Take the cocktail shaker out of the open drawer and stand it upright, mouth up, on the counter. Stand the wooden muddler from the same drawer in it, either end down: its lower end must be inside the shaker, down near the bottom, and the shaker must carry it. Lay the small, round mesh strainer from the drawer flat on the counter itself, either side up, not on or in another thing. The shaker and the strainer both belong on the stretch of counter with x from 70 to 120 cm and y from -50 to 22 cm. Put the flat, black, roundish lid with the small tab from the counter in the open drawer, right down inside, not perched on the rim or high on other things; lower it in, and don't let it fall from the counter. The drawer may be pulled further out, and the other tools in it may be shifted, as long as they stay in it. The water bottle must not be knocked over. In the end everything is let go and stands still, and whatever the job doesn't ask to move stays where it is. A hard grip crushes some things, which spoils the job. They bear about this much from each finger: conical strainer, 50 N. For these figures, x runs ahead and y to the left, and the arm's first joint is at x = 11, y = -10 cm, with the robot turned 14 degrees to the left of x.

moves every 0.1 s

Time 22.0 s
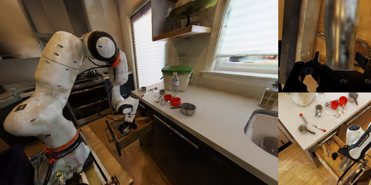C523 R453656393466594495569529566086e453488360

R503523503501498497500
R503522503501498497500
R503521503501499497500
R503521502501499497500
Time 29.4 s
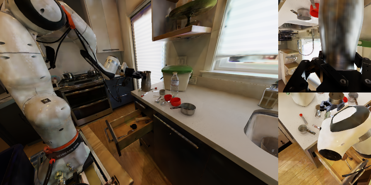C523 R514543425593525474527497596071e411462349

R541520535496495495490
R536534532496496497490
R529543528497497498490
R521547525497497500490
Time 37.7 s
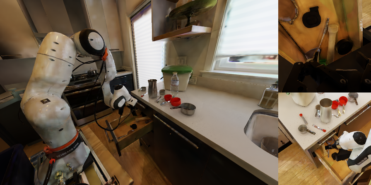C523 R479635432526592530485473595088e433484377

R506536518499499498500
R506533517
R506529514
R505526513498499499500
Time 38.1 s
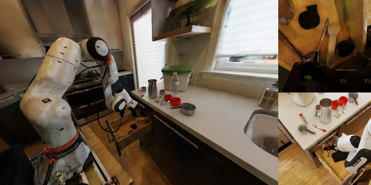C523 R480641434528591531485473595088e434491382

R505524511
R504523511
R502522511498499499500
R503522511
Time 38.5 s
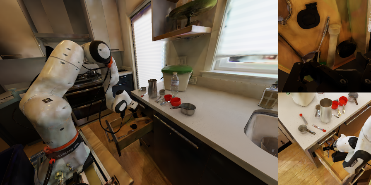C523 R481644435530591530485473595088e434494385

R502520510
R500518509
R500515508
R500513507
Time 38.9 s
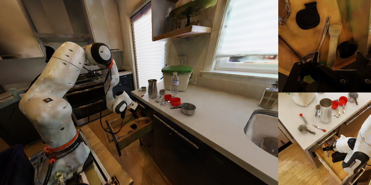C523 R481646436530590530485473595088e434496386

R500512507
R500512507
R499511506
R499509504
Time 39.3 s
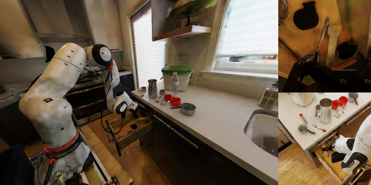C523 R481647437531590531484473595088e434497387

R499506502
R500503500
hold
R500498499
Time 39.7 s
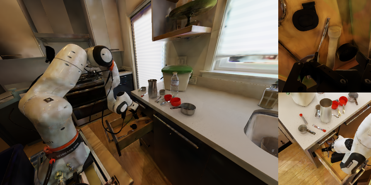C523 R482649438530591529484474595088e434499388

R499498499
R498498499
R499497499
R499497499
R499497499
R499497499
R499497499
R499498499
R498498498
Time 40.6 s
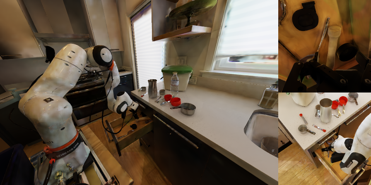C523 R482649438530591529484475595088e434499388

R498499498
R498499498
R498499498
R498499498
R499500499
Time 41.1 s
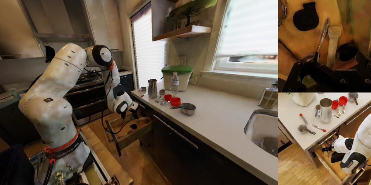C523 R481649437529591529484475595088e434498388

hold
hold
hold
R502507503501499500460
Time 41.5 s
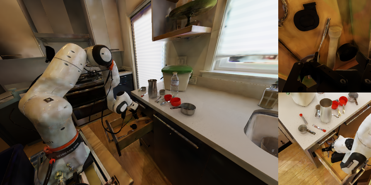C523 R481649437529591529484475595087e434498388

R505513506501499500460
R508524510501498500460
R512534514501498500469
R512533515501498500479
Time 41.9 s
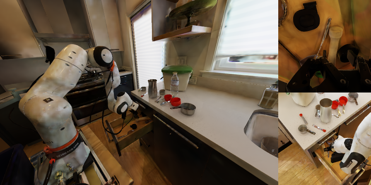C523 R482651438529591529483475595050e435500389

R513536516501498500490
R512536516
R511534516
R509529514
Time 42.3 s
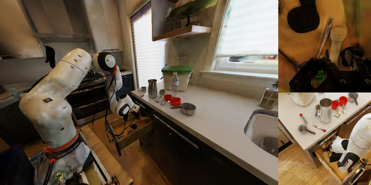C523 R484657440529591528483476595044e437506391

R509526513
R508524513
R508523512
R507522511
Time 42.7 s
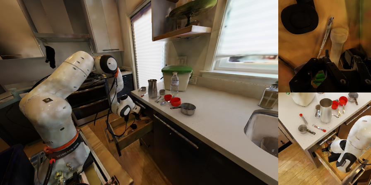C523 R486661441529591529483476595044e438510392

R507522511
R506522510
R506522510
R505519509
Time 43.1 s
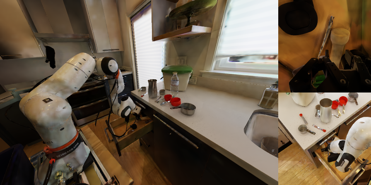C523 R487664442529591529483476595044e439513393

R504517508
R503514507
R503513507
R502512506
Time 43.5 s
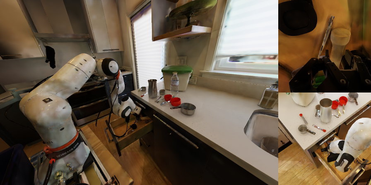C523 R487665443529591529483476595044e440515393

R502512506
R502511504
R502508503
R502504502
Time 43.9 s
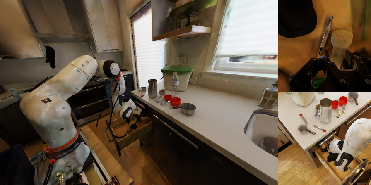C523 R487668444528591529481475595044e441517393

R501501502
R500498502
R499497501
R499497500
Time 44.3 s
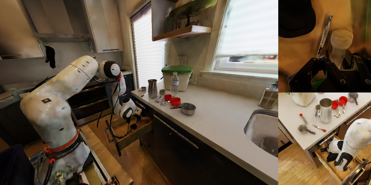C523 R488669444528591530481475595044e442518393

R499497499
R499497499
R499497499
R499497499
R499498499
R499498498
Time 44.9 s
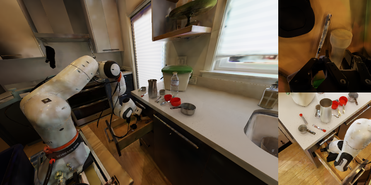C523 R488668445529591530482474595044e441518393

R498498498
R498499498
R498499498
R499499499
R499498499
R499498500
R499498500
hold
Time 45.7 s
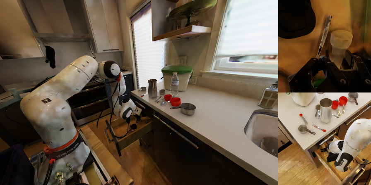C523 R488668444529591530482474595044e441518393

hold
hold
hold
hold
hold
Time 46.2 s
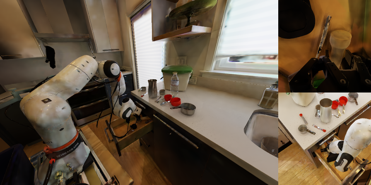C523 R487668444528591530482474595044e441517393

R501500499500501500460
R501500499500501500460
R501500499500500500460
R501500499500500500468
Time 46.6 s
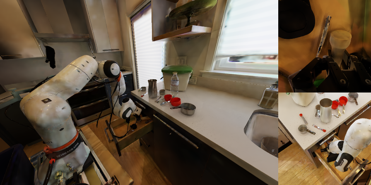C523 R487668444528591530482474595032e441517393

R501500499500500500469
R501500499500500500469
R495487498499500501490
R489474497499500503490
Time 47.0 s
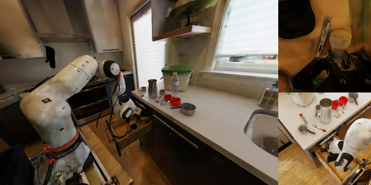C523 R487667444528591530482474595032e441516393

R472461493493498507490
R456452489487496511490
R442448486482494514490
R435445482479493515490
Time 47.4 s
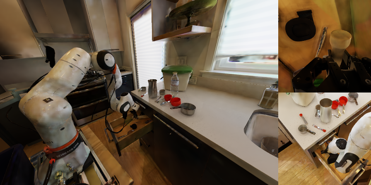C523 R476658442519596520481483597032e434502390

R436446478478492515490
R439448477477491514490
R448451477478490514490
R456453480478489513490
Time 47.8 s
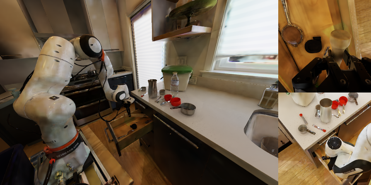C523 R460646436505600501475501597032e422487384

R465455482479487513490
R474456484479485512490
R482457489480484511490
R487458493480484511490
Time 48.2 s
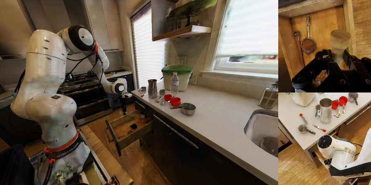C523 R448633428492597476462519590032e417478377

R490459495480483511490
R492460497480482511490
R493461498481482511490
R494460500481482511490
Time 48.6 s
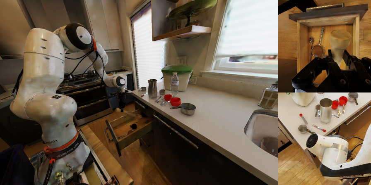C523 R444621424487589455446532578032e416477376

R495459501481481511490
R497457501481481511490
R501455503481480511490
R505454504481479511490
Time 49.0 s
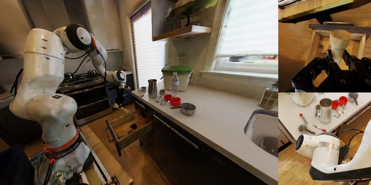C523 R442607420488577437431538561032e415477377

R512449506483478511490
R518444508484477510490
R525437509485476510490
R530432510486475510490
